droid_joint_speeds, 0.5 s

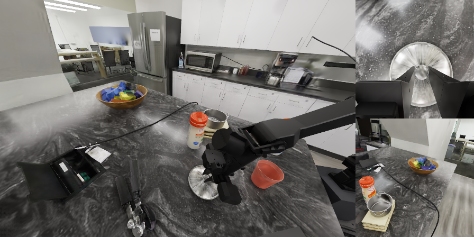R joints 11 131 100 -30 0 0, 541 101 28, 48 9 -87, 18 -98 -1, 18. Camera 625 318 428, 12 -81 -58, -98 -17 4

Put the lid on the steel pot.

[0.00, -0.15, -0.05, -0.10, 0.00, 0.00, 1.00]
